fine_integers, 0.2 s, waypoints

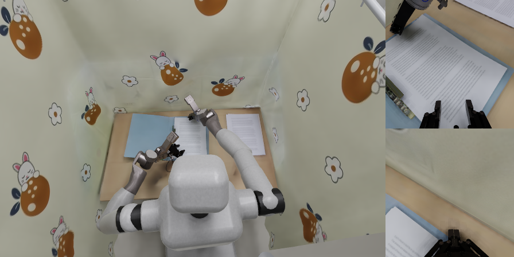R 694 -31 11, 61 28 -74, 47 -88 6, 0. L 426 59 58, 45 -63 -64, -82 -58 0, 40. Camera -147 18 1212, 52 -3 -85, -11 -99 -3
69418,-3063,1089,-27248,-7158,-10779,0,42636,5937,5822,22526,-11655,10599,3957

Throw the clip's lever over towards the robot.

69211,-3231,699,-27344,-7190,-10646,0,47480,6948,7529,24225,-9388,11256,3664
